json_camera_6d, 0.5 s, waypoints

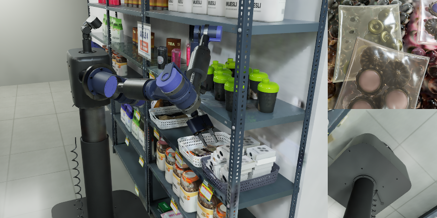R 121 -6 1326, -2 93 36, -38 32 -87, 90. L 274 196 1847, 46 84 -30, -78 22 -59, 81. Camera 876, 0 -94 -34
{"right": {"position": [0.121, -0.006, 1.326], "rotation": [0.924, 0.157, -0.347, -0.381, 0.323, -0.866], "gripper": 0.090}, "left": {"position": [0.274, 0.196, 1.847], "rotation": [0.431, -0.503, -0.750, -0.777, 0.216, -0.591], "gripper": 0.081}}

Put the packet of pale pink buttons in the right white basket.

{"right": {"position": [0.121, -0.006, 1.325], "rotation": [0.924, 0.157, -0.348, -0.381, 0.324, -0.866], "gripper": 0.090}, "left": {"position": [0.214, 0.122, 1.824], "rotation": [0.319, -0.691, -0.648, -0.749, 0.235, -0.619], "gripper": 0.085}}
